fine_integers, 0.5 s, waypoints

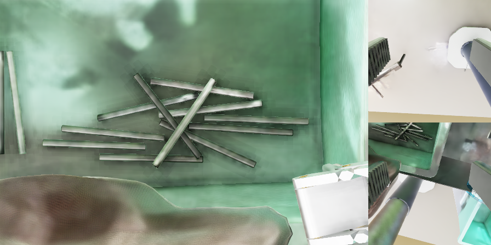R 485 -168 342, 0 11 -99, 24 -97 -10, 74. L 450 429 149, -8 3 -100, 2 -100 -4, 74. Camera 516 -79 870, -2 5 -100, 0 -100 -5
48470,-16767,34223,-30145,-3621,-192,7391,44975,42907,14900,-31037,-294,1263,7417

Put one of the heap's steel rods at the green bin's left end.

51090,-7151,25241,-30825,5620,317,7391,44854,43126,14900,-31023,-318,1264,7417
